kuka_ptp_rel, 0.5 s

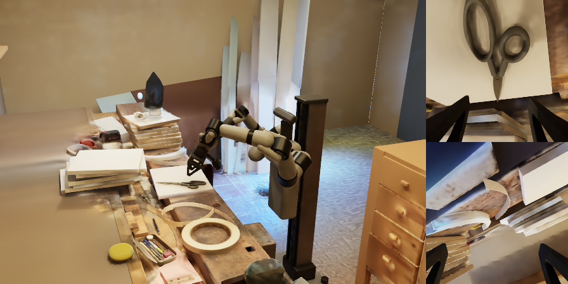R joints 45 69 126 -142 28 -39 -87, 322 -251 183, 77 3 -63, 31 86 41, 89. L joints 33 157 87 -89 -9 -67 -32, 537 58 154, 40 -21 -89, 45 90 -1, 59. Torso joints 400. Base. Camera 994 1702 913, -30 -89 -34, -95 32 0

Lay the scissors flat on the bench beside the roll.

R: GRIP(88.9)
L: PTP_REL {A1 4.04, A2 3.40, A3 0.46, A4 0.72, A5 -3.75, A6 2.73, A7 0.94}
L: GRIP(60.3)
